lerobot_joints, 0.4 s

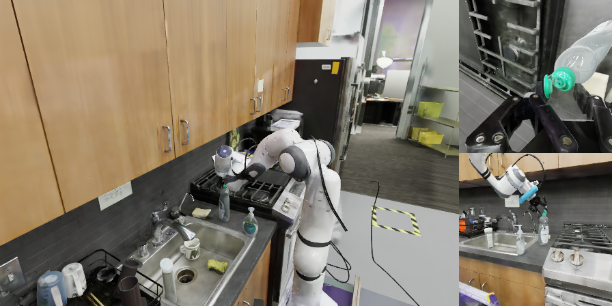R joints 5 -3 -30 -128 -45 152 0, 559 -307 232, 34 -51 -79, -5 83 -56, 43. Camera -107 814 880, 46 -82 -34, -87 -49 0
{"j1.pos": 4.6, "j2.pos": -3.4, "j3.pos": -30.4, "j4.pos": -127.6, "j5.pos": -44.8, "j6.pos": 152.1, "j7.pos": 0.5, "grip.pos": 50}

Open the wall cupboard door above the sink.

{"j1.pos": 3.6, "j2.pos": -5.8, "j3.pos": -28.2, "j4.pos": -130.7, "j5.pos": -56.8, "j6.pos": 152.3, "j7.pos": 10.9, "grip.pos": 36}
